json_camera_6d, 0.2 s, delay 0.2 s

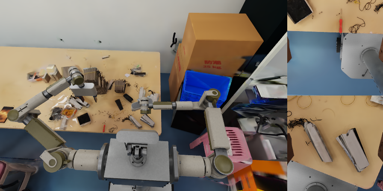R -28 98 1235, -11 25 96, 94 -27 18, 84. L -382 33 1106, 1 56 83, 100 0 -1, 84. Camera 1320, 0 -56 -83
{"right": {"position": [-0.028, 0.098, 1.235], "rotation": [-0.310, -0.928, 0.207, 0.944, -0.274, 0.184], "gripper": 0.084}, "left": {"position": [-0.382, 0.033, 1.106], "rotation": [0.009, -0.826, 0.563, 1.000, 0.001, -0.013], "gripper": 0.084}}

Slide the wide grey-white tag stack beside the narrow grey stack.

{"done": true}
